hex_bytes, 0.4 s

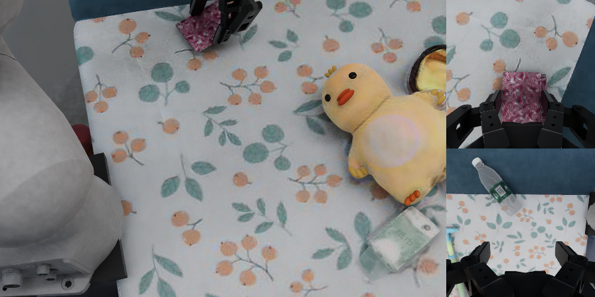R 229 452 -204, 1 100 1, -98 1 -22, 85. L -27 741 520, -31 92 -22, -57 0 82, 52. Camera 769, -1 92 39, 100 1 0

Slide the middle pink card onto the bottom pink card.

8008008008008008000037E085380A800800800871
